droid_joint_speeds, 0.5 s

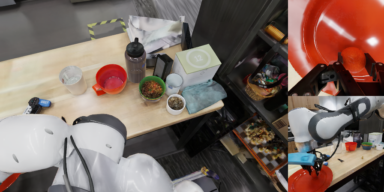R joints 21 28 42 -92 -27 111 116, 394 531 36, 7 -9 -99, 71 70 -1, 41. Camera 96 49 773, 43 -16 -89, -33 -94 1

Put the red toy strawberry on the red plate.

[0.01, 0.01, 0.00, 0.01, 0.00, 0.00, 0.00, 0.98]
